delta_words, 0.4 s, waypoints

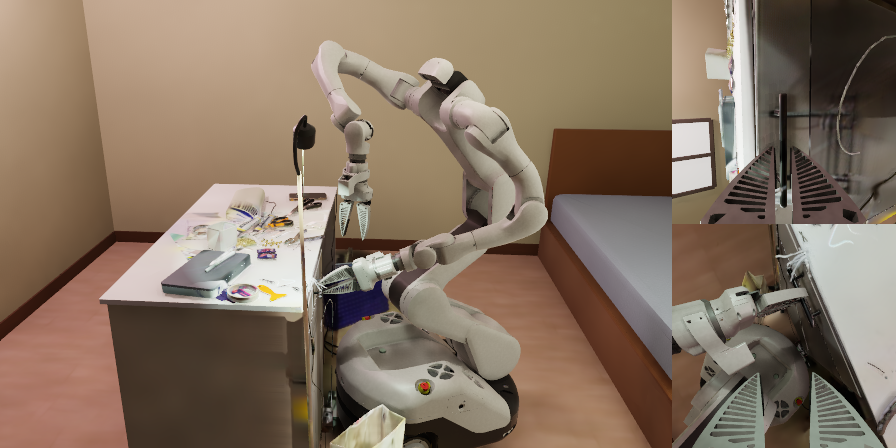R 59 696 1820, -3 100 -6, -89 0 46, 62. L -39 834 1702, -93 37 7, 37 93 -3, 19. Camera 896, 0 34 94, 100 0 0

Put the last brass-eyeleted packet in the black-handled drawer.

R left 1 near 1 tipaway 0 open 2 L right 30 up 16 near 3 tipaway 0 open 15
